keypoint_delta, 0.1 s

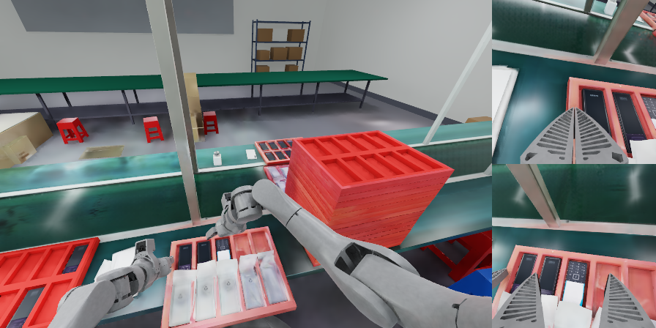R -83 679 511, -26 89 37, 93 13 35, 120. L -293 763 452, 4 75 66, 96 -22 19, 0. Base. Camera 806, 1 55 83, 100 -1 0

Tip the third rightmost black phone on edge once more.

R454507471506504499495495507 L500508493501506493500505493 B500500500
